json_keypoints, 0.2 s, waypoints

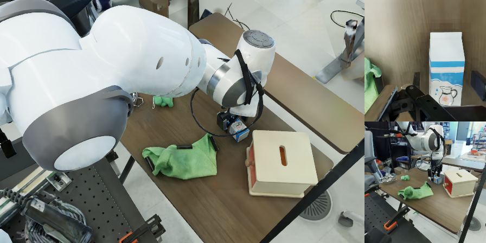R 720 16 28, 0 0 -100, 100 1 0, 70. Camera 324 -296 791, 29 45 -84, 84 -54 0
{"arm": {"points": [719.6, 16.4, 147.6, 674.9, 15.9, 27.6, 764.7, 16.4, 27.7]}}

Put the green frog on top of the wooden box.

{"arm": {"points": [716.7, 16.3, 175.4, 669.0, 15.5, 55.4, 764.6, 16.9, 55.5]}}
